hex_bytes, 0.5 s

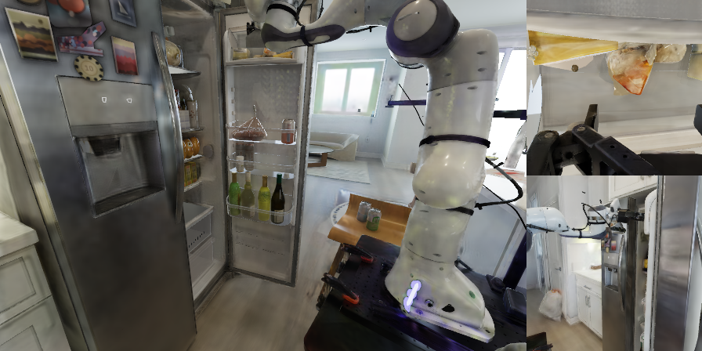R 9 -289 1062, 13 14 98, -99 0 13, 88. Camera 1254, 1 30 95, 100 -2 0

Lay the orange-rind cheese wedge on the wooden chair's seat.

85E83B9C79AD67C7531CF
